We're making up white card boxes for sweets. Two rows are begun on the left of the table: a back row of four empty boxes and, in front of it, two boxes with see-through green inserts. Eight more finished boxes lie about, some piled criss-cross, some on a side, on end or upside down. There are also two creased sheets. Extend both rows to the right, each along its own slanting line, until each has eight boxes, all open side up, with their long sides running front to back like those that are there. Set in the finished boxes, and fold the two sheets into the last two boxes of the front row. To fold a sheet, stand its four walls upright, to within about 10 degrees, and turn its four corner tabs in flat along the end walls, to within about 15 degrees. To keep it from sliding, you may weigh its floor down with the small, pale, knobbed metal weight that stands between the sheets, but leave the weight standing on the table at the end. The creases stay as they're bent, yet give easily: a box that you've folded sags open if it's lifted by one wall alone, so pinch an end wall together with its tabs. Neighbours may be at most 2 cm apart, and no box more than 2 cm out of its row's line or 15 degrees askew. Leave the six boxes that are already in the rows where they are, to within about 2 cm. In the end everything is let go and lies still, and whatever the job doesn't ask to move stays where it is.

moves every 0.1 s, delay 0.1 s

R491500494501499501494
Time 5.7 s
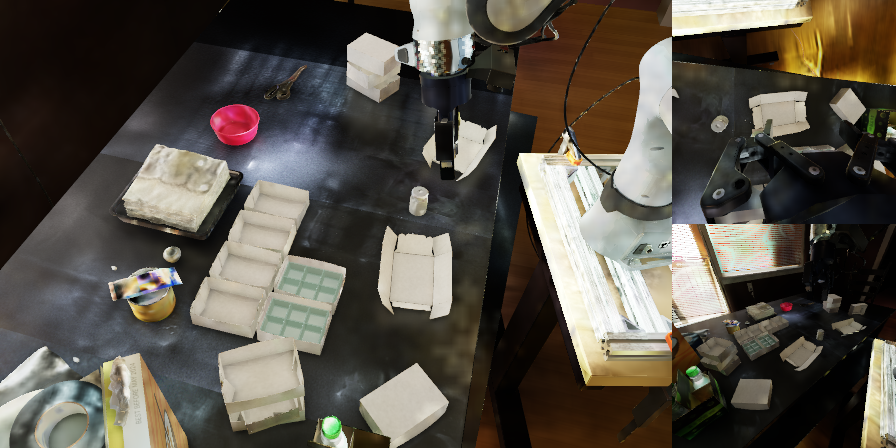C549 R550661414517594469476474406088e650553431

R483500488501498502494
R460500471503494504490
R439501457505492506494
R422502445506490507490
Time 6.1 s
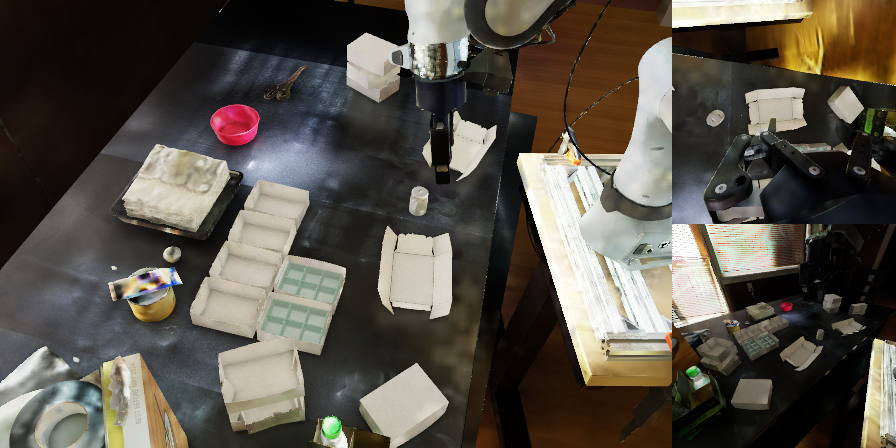C549 R545660411515595471481474405078e646553430

R413504440507489506494
R409505440508488506490
R406506441508489506494
R405506442508489506489
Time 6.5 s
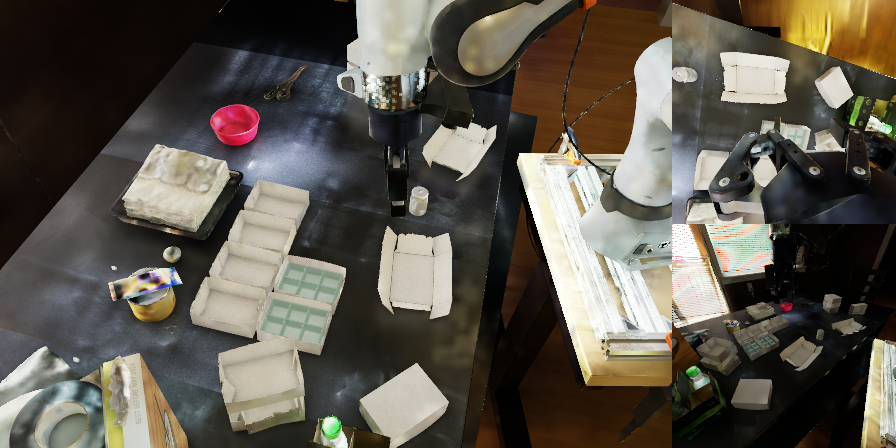C549 R523660393510597479494480402066e628554426

R404505441508489506494
R404505441509489505490
R405504440509489505495
R406514440509489504488
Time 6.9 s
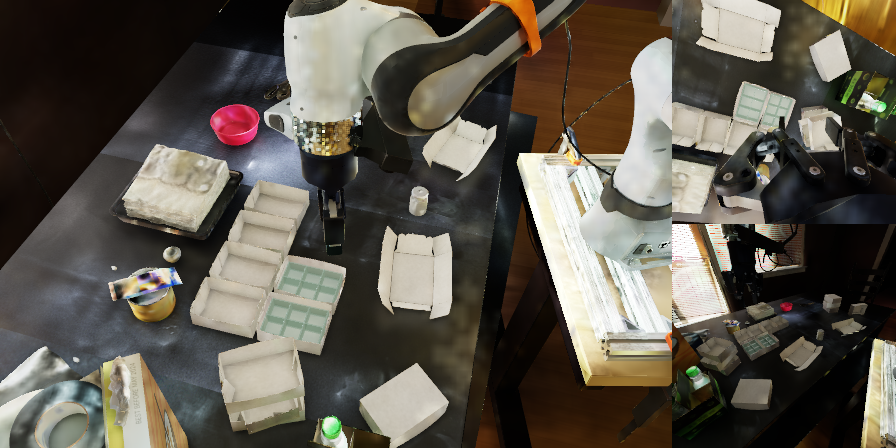C549 R498660376504599488508488401055e606563419

R409522442509489503493
R431522459507492501495
R439539466506494501495
R445551472505495502494
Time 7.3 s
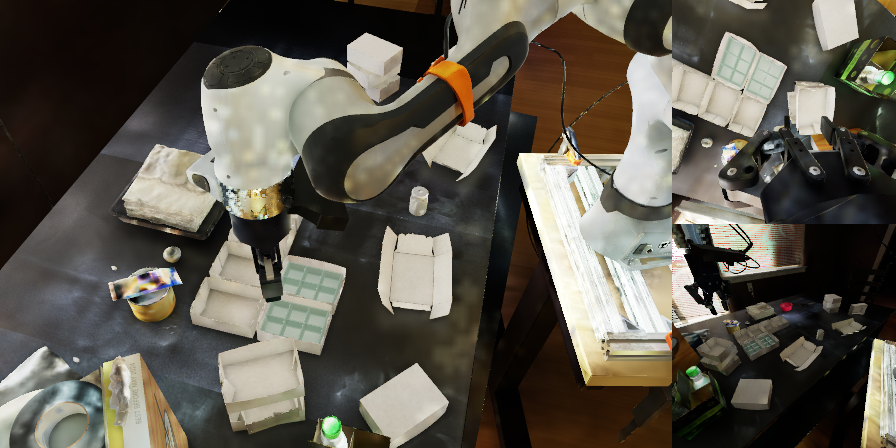C549 R477666360502600496520495402046e586581409

R459550481504497501493
R472546489503498501500
R483527496503499500500
R489509500
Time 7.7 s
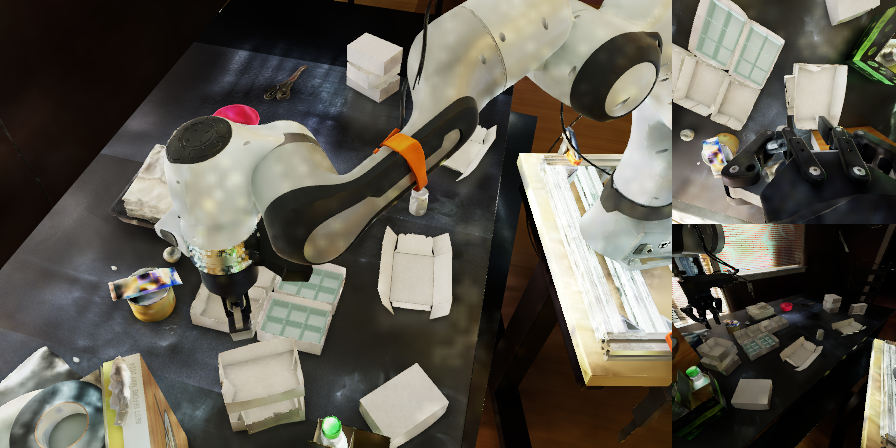C549 R467682354501600498523498403039e576598403

R493497502
R496494503
R499496503
R499499503
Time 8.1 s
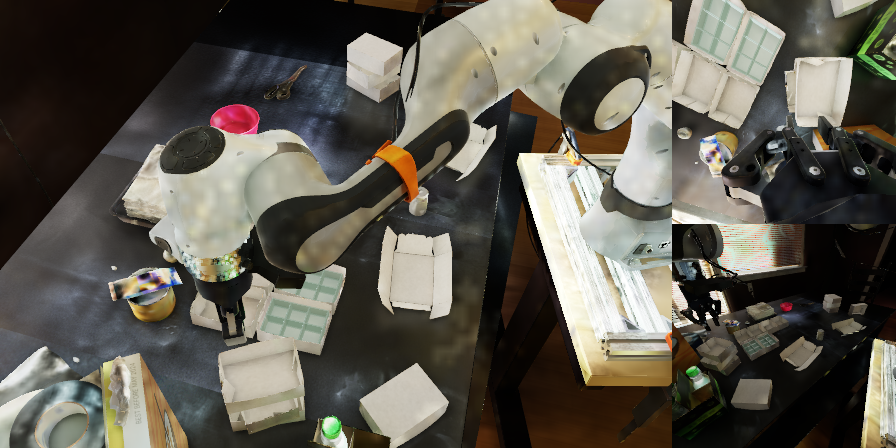C549 R464683353500600498523498403039e574601402

R500502502
R500503501
R500502501
hold
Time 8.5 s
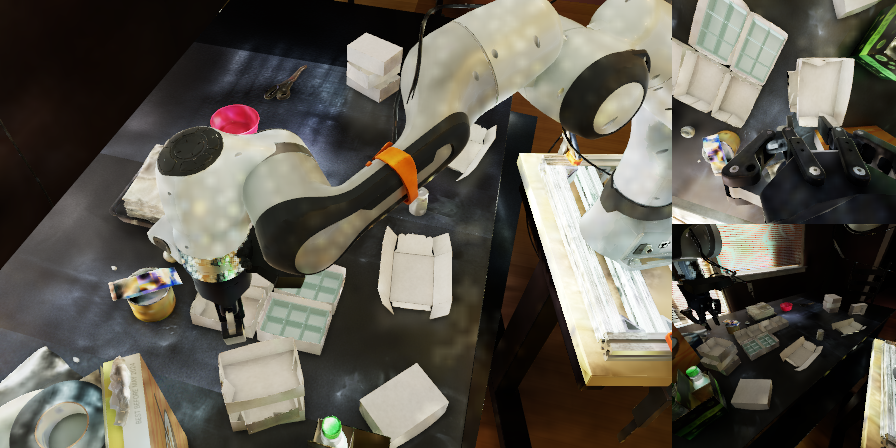C549 R464683354500600500523500403039e574602402

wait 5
R506502501
R512503502
R517518503
R522530503
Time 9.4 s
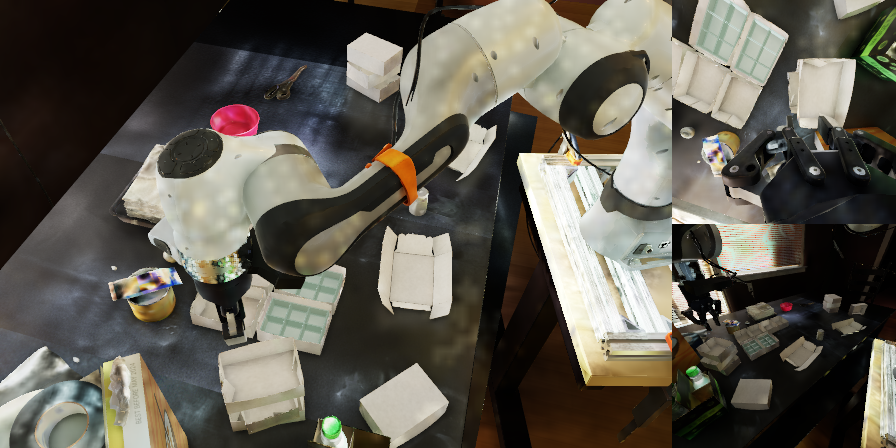C549 R465684354501600501524500403039e574602402

R518544503
R515552503
R510545503
R506535502
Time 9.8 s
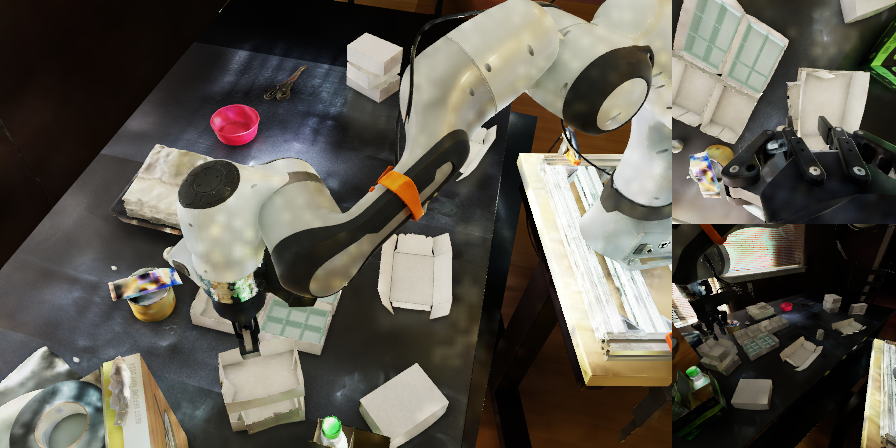C549 R469696354502600501525500403039e574601402

R502520500499501503500
R501509499499501503500
R500503499499501503462
R500501499499501502462
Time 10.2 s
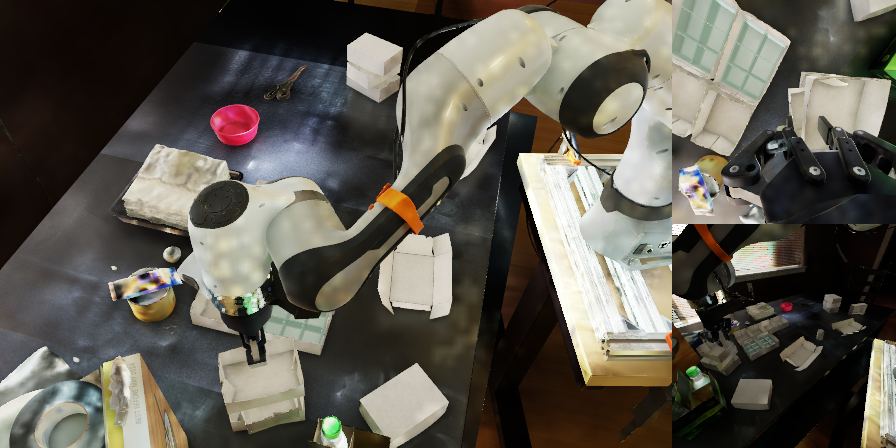C549 R470703355502600501525500403037e574602402

R500501499499501502465
R501501499499501502475
R501499500499501502485
R503497501499501501494
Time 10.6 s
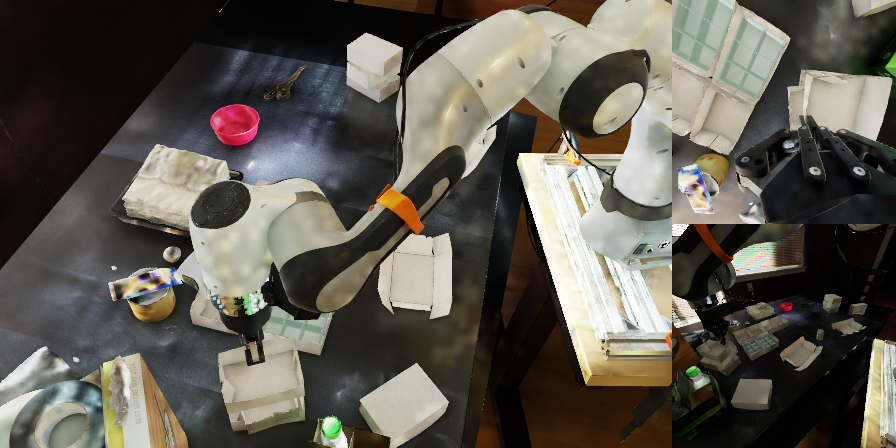C549 R469703354501600500525500403004e574602402

R503487501
R503478502
R505477507
R508480513500503499498
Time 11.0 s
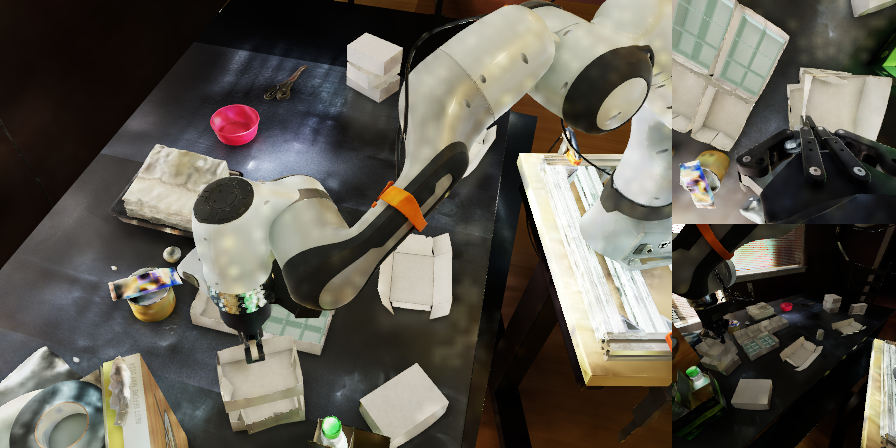C549 R469701354499600500525500403002e575600402

R517487531500506498498
R523493546500509498498
R532496566499513499498
R539496579499516499498
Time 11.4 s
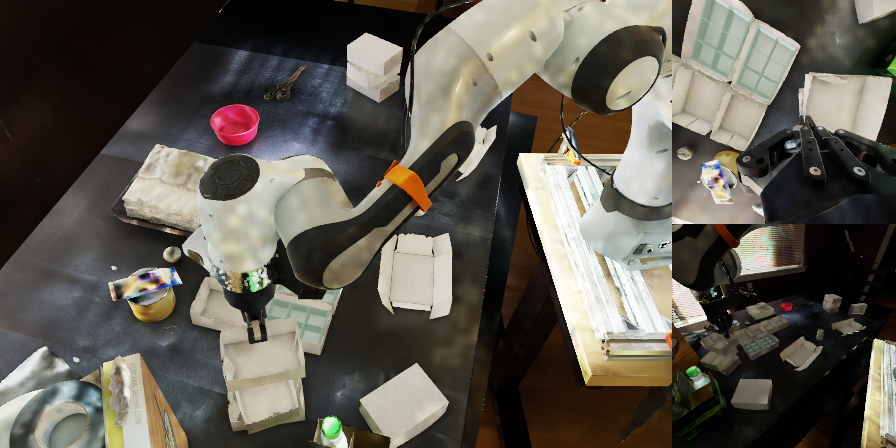C549 R471698363499600501521501402002e577593406

R546495587498518499498
R551493589498519499498
R552492588497519499498
R552492585497519499498
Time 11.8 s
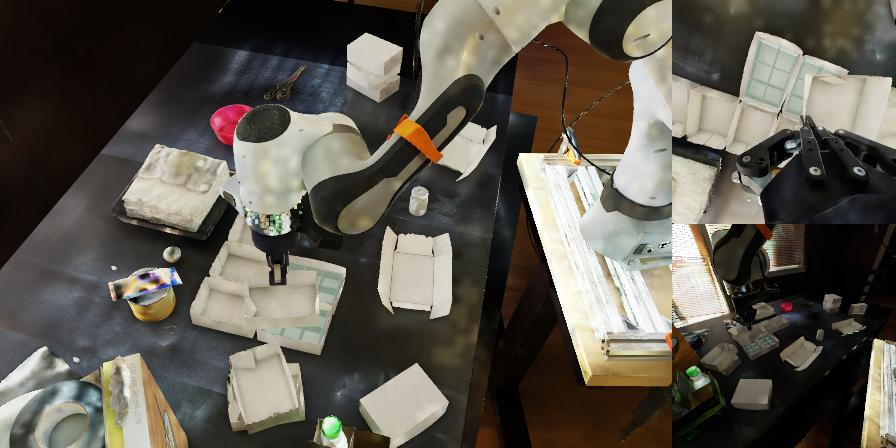C549 R479698390499600502505502400002e584580415

R551493583497519500498
R548493582497519500498
R544494575497517501498
R539493568498516501498
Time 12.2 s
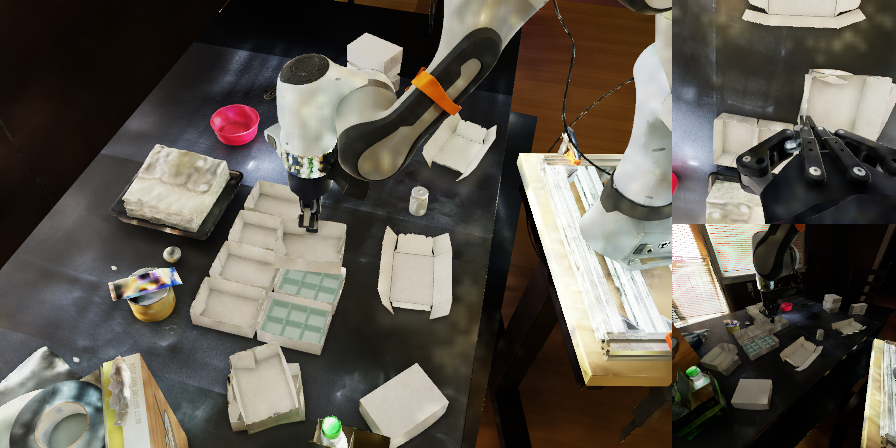C549 R493698418501600502486502401002e593570424

R530502550498512501498
R522511535497509501498
R512532516497505501498
R504548504497503501498
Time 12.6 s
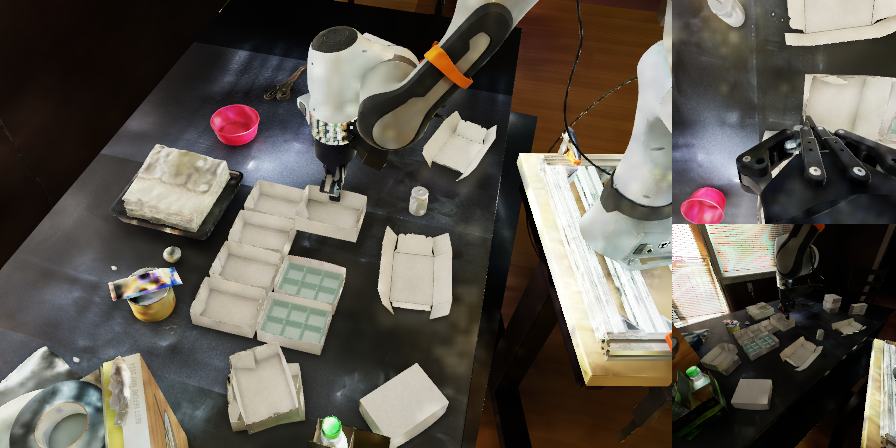C549 R502700436501600502473502404002e598567429

R497555497
R492557494
R485547488
R479535483
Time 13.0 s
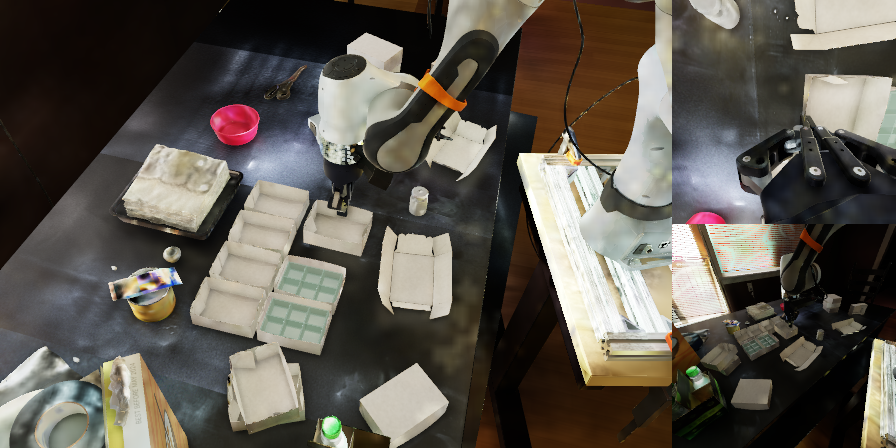C549 R506715438501600502471502404002e592571429

R474521481
R473513481
R476507485
R481505489
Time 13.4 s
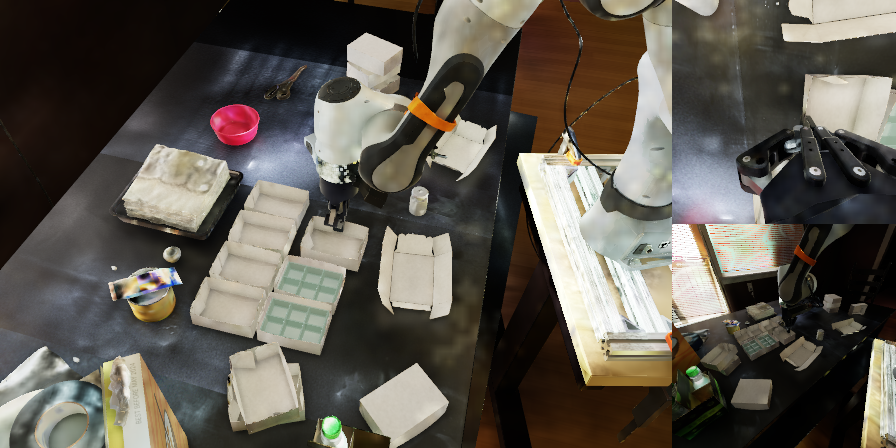C549 R503722434501600501472501404002e587575428

R485503492
R487503493
R487502493
R488502493
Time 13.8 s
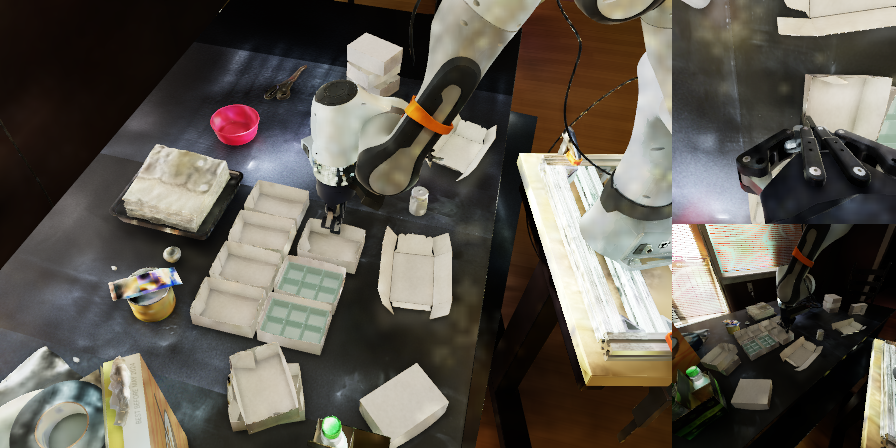C549 R502722434501600501473501404002e586576428

R489503494
R493503496
R497502498
hold
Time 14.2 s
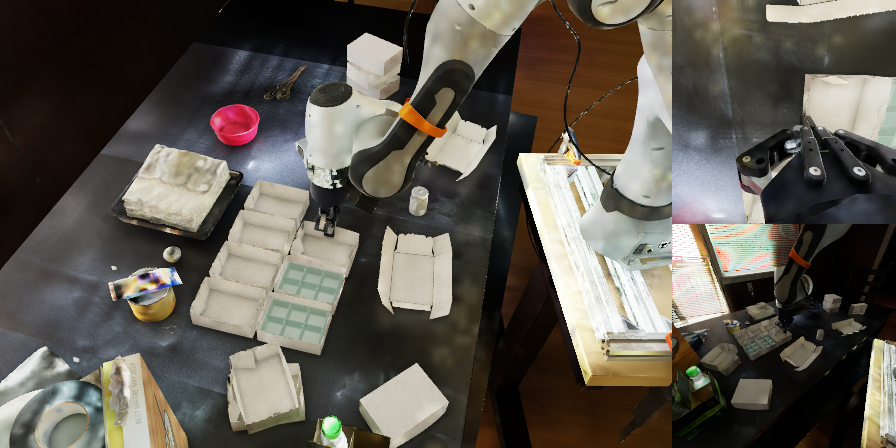C549 R498723432499600500471500404002e585578427

R502499500
R503498500
R503498501
R503498501
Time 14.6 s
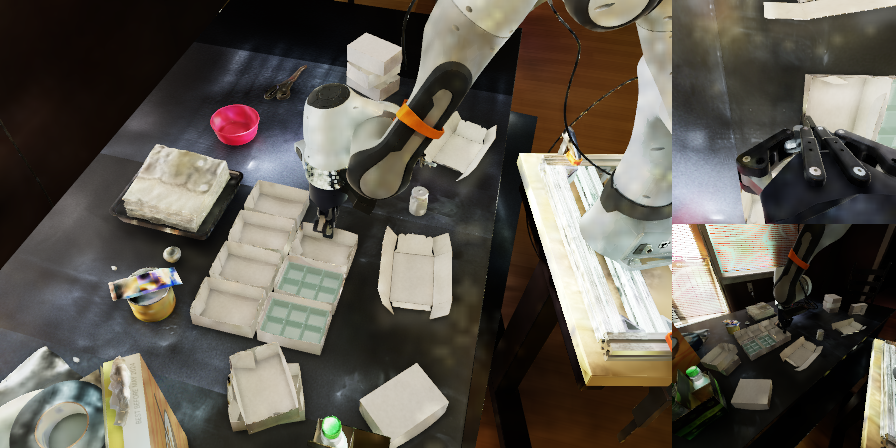C549 R498723432500600500471500404002e584579427

R502498501
R502498500
R502497500
R501497500
R501497500500499501532
R501497500500499501532
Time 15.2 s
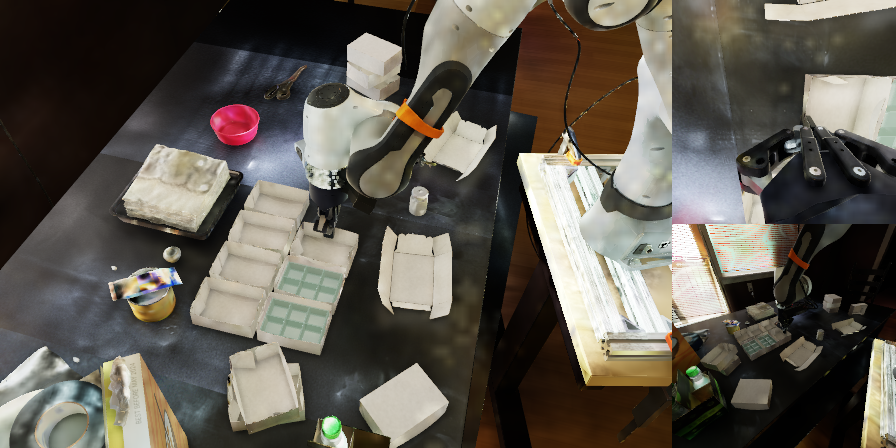C549 R498723432500600499471500404004e584578428

R502497500500499500529
R503496500500499500520
R503479500501499500510
R503461501
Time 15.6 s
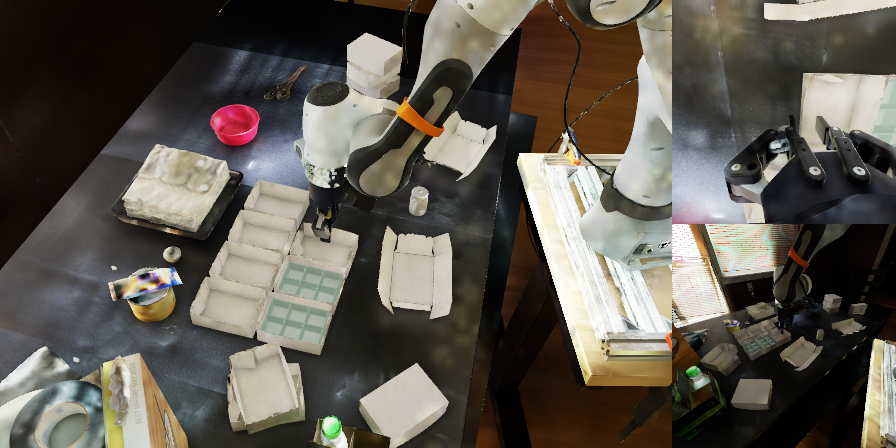C549 R498722432500600499471499404034e585577428

R502439492501502500500
R501424484501505500500
R496427460501514500500
R492437439502521500500
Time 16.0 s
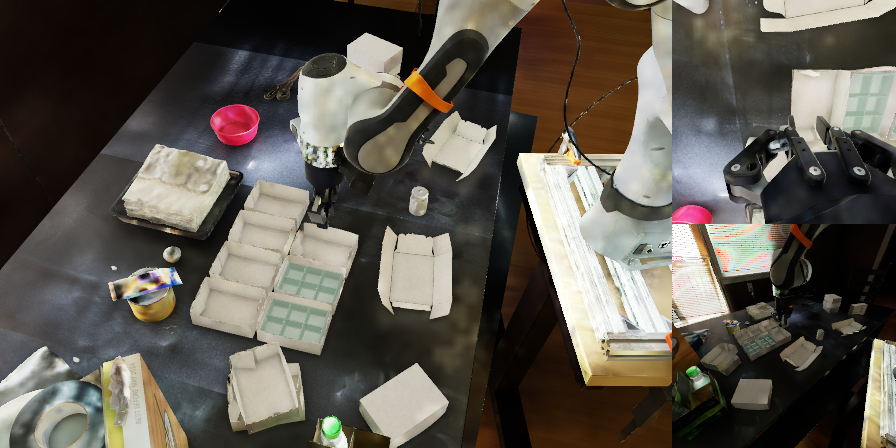C549 R497706428500600498468498405034e592571427

R486462422503527500500
R481484413503530499500
R476500412504532499500
R472508414504533499500
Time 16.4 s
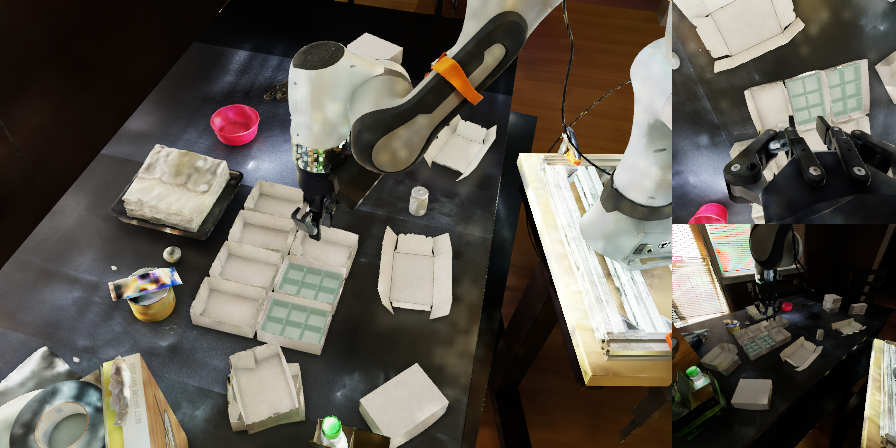C549 R495690404500600497444497417034e598567420

R467511415504534499500
R464512414504534500500
R463512415503533500500
R464512415503532500500
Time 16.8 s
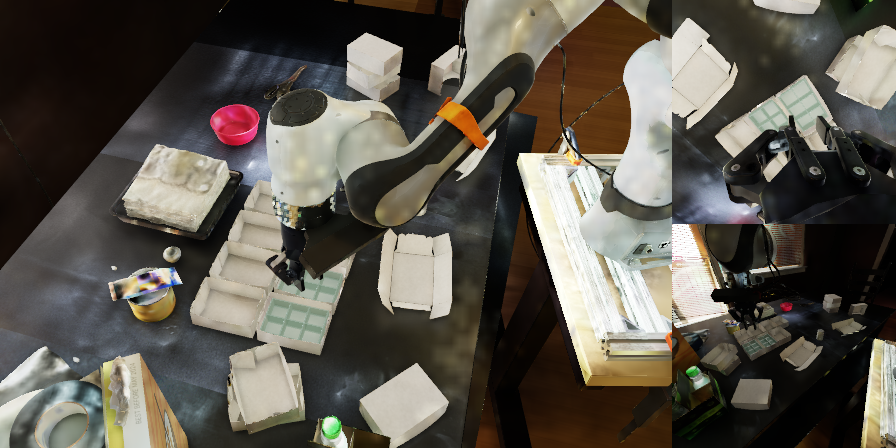C549 R489690376500600498420499440034e593573409

R469512432502526500500
R472512448502520500500
R478512471502513500500
R482510487502508500500
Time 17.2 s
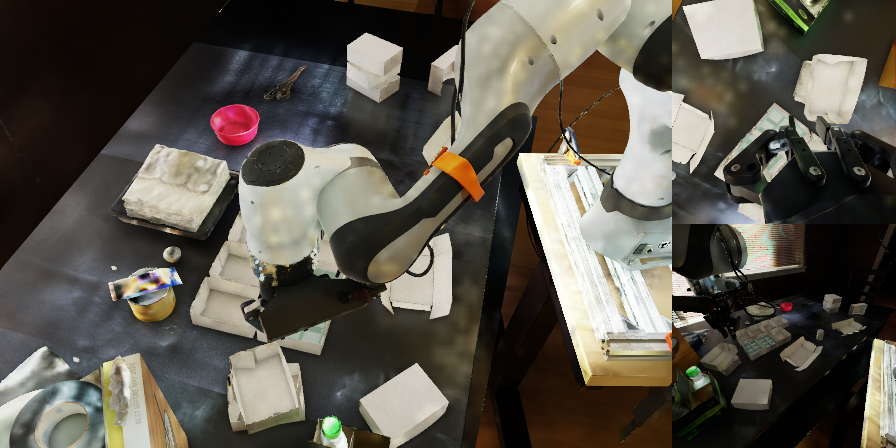C549 R484690356500600499408500461034e588582400

R487509495502504501500
R490508497
R493508497
R495508496
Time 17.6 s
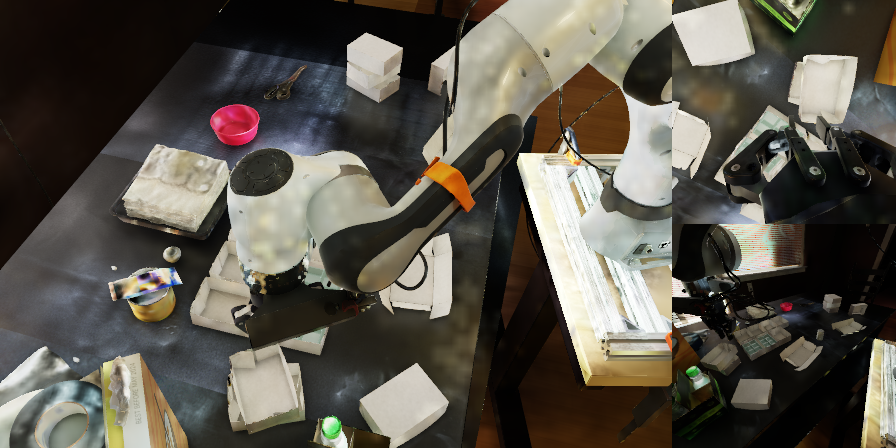C549 R481691354500600499406500465034e586585398

R496508496
R497506497
R498503498
hold
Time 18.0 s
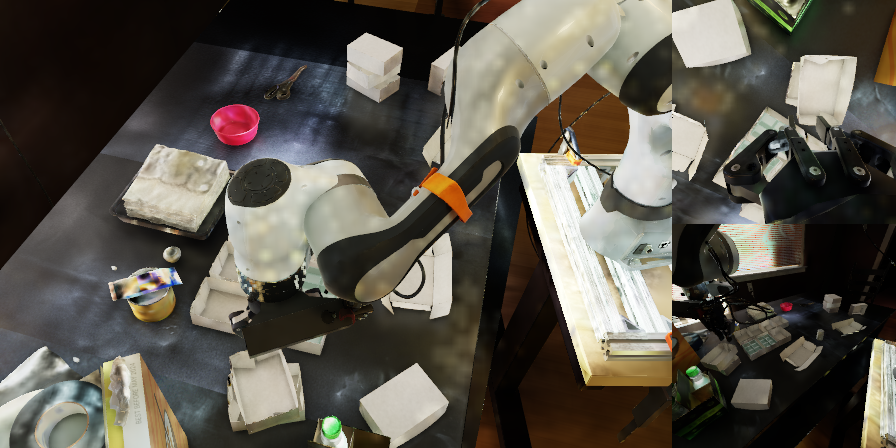C549 R480693353500600500406500466034e585587397

R500498501
R501498501
R501498501
R502499501
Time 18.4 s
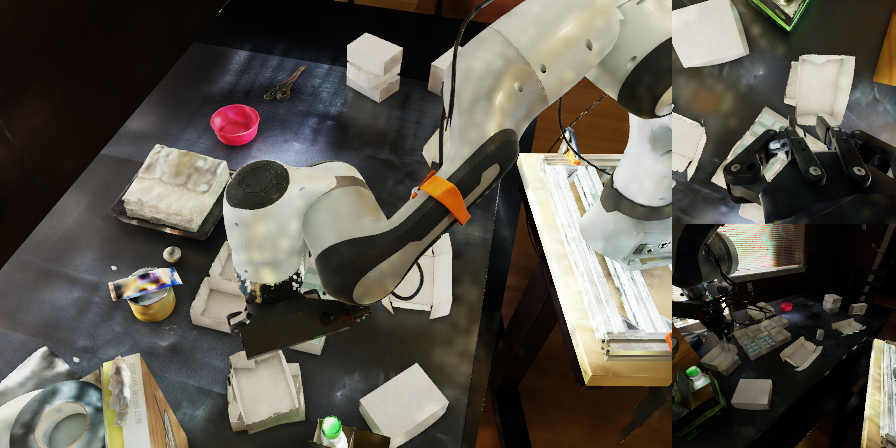C549 R479693353499600501406500466034e585588396

R502499501
R502499501
R502499501
R502499501
R502499501
R503500495
R505501490
R507513483499501499500
R509526477
R507544481
R502558487
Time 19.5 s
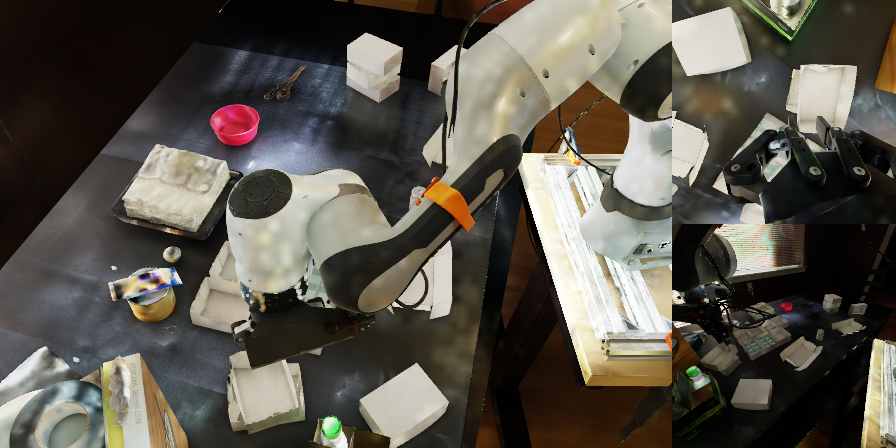C549 R482696350501600500406501467034e585589395

R496557492
R493551495
R492533495499501503500
R492517494499501503500
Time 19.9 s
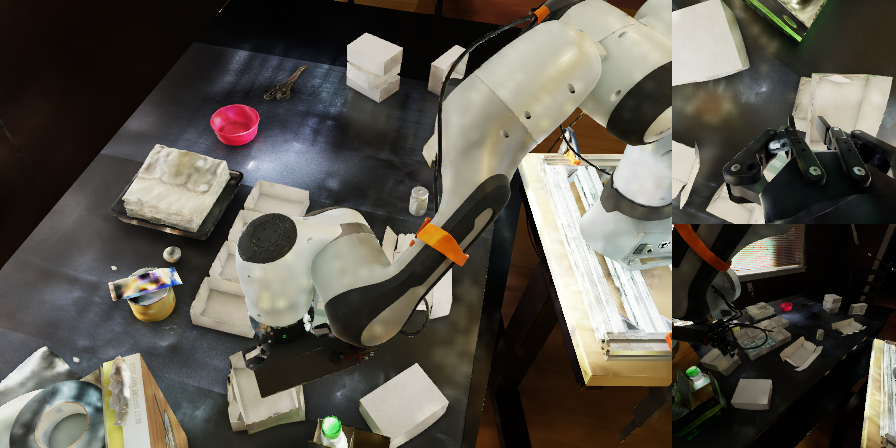C549 R484711349503600501406503467034e582595392

R491506493499501503466
R491502493498500503466
R492502493499500503470
R493504494499500503479
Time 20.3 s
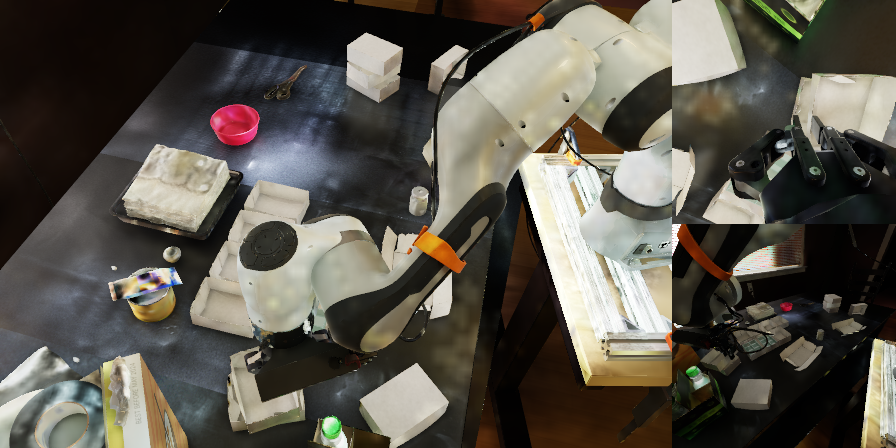C549 R484713349502600501406503467016e582596392

R494504495499500502489
R496504496
R497495497
R498486498
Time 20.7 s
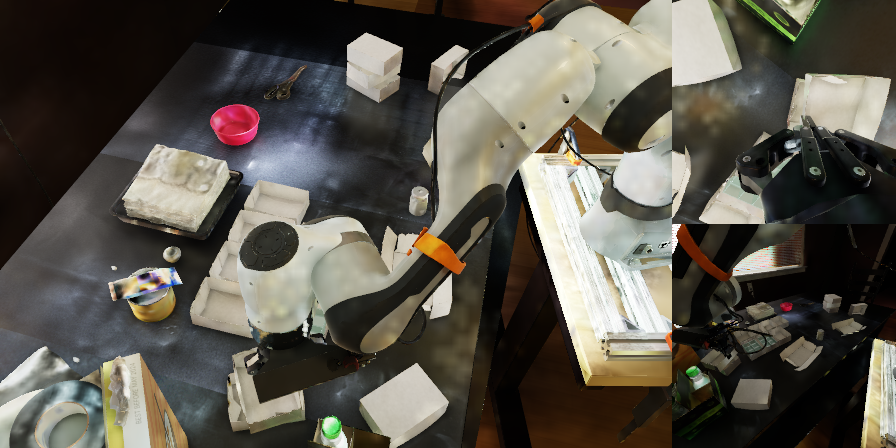C549 R482713347501600500406501467002e582597392

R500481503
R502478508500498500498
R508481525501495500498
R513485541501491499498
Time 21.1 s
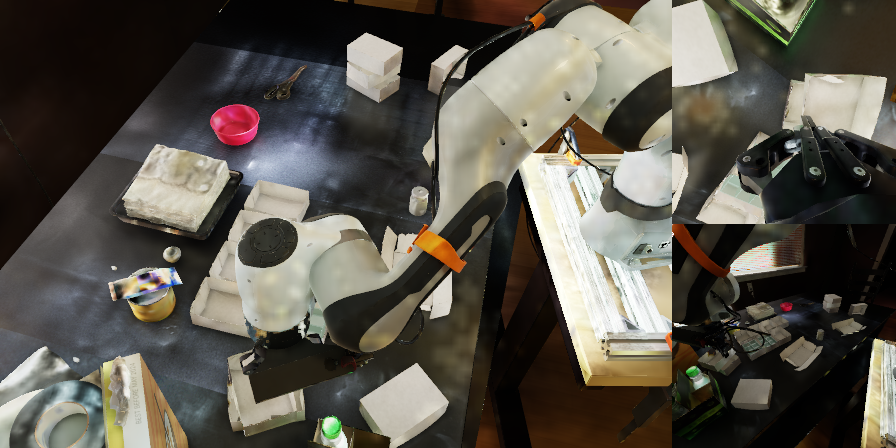C549 R481710346499600499406499467002e582596392

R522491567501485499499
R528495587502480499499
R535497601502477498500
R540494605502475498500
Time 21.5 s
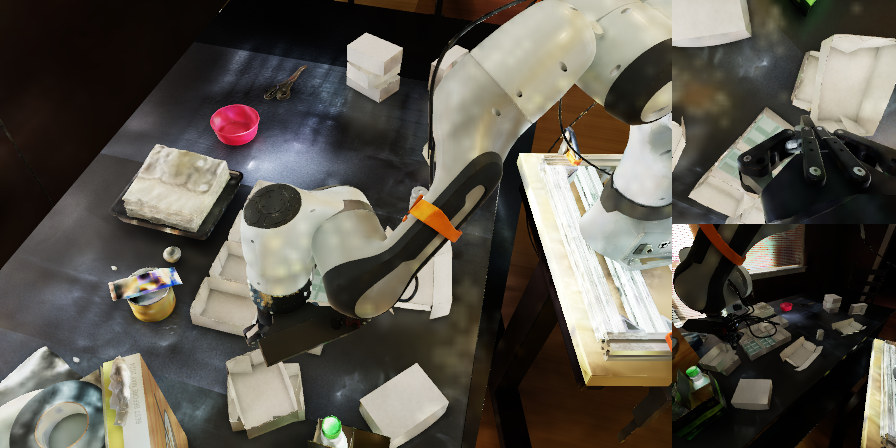C549 R481709362499600499410498456000e583589398

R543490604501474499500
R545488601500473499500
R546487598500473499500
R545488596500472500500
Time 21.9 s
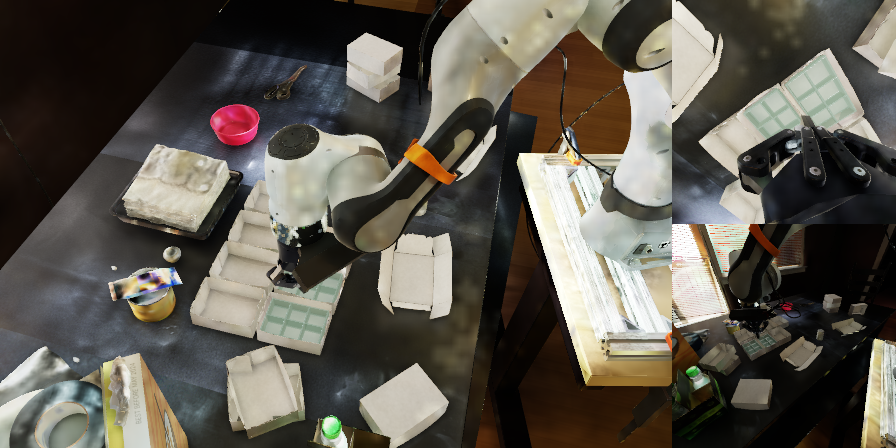C549 R488710393500600500423500437000e586580410

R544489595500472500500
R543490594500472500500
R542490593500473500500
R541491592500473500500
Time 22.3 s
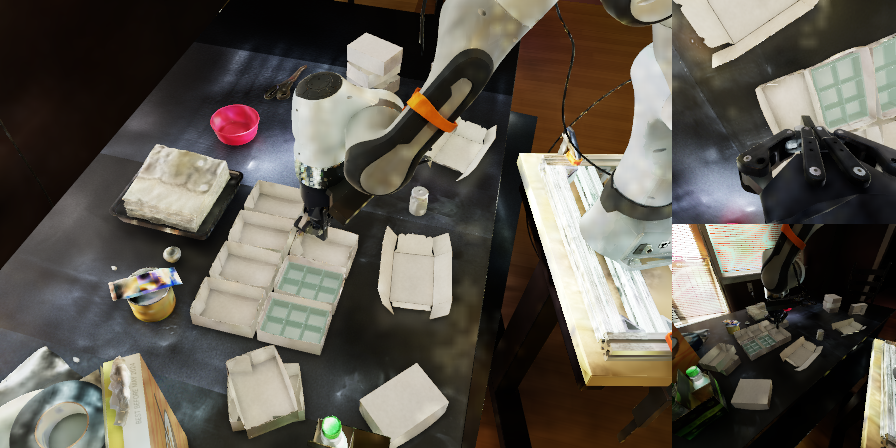C549 R496709423500600500441500420000e591573422

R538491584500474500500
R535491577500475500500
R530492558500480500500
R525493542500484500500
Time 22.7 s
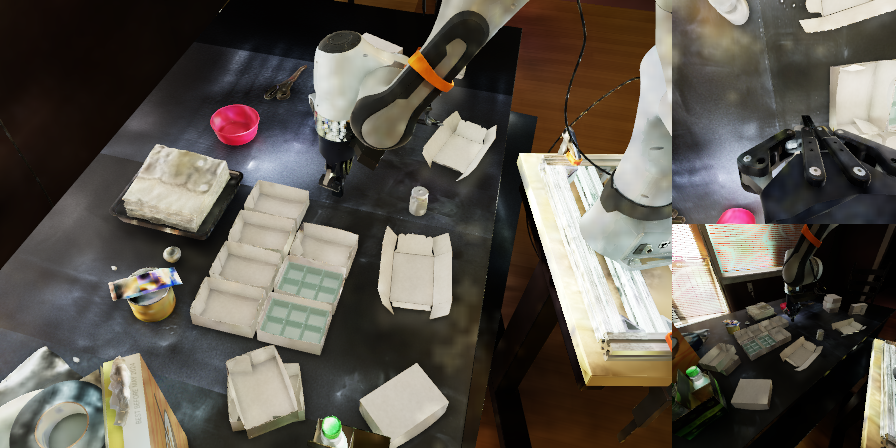C549 R504709450500600499460500408000e594570432

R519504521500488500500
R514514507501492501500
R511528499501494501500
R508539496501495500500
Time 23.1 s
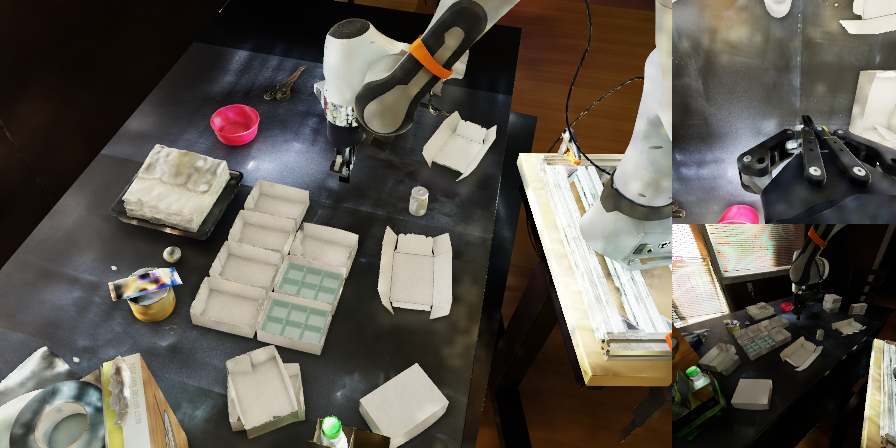C549 R507710458500600499468499405000e594570436

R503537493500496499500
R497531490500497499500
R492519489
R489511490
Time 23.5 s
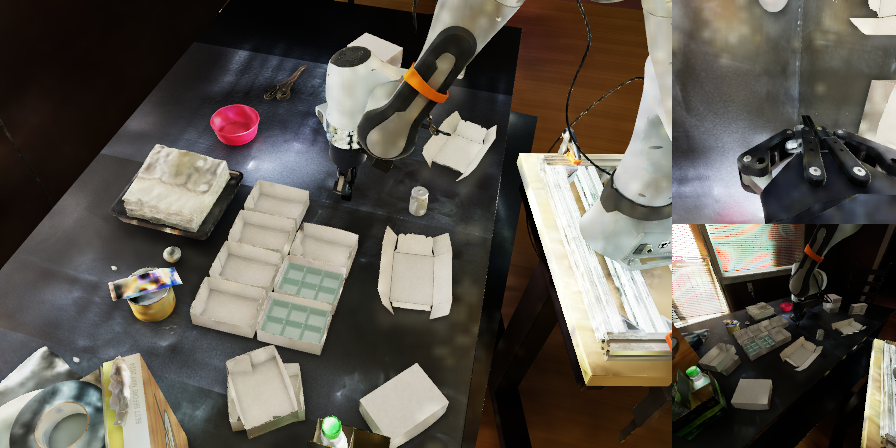C549 R507721455501600500470500405000e589574436

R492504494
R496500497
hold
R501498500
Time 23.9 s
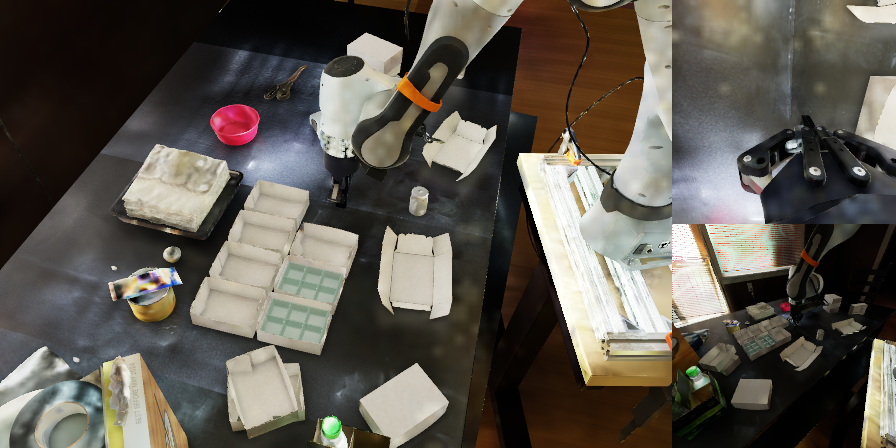C549 R505724453500600500471500404000e586577436

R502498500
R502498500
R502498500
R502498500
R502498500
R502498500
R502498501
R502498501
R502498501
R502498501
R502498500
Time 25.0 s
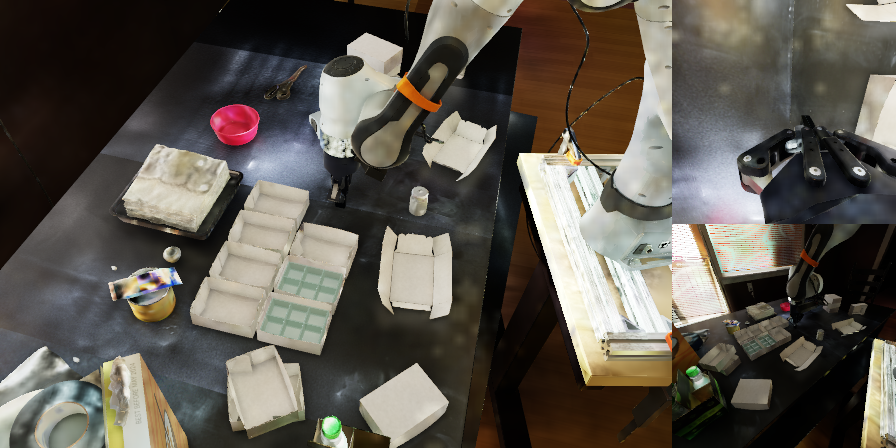C549 R505723453500600500471500404000e586577436

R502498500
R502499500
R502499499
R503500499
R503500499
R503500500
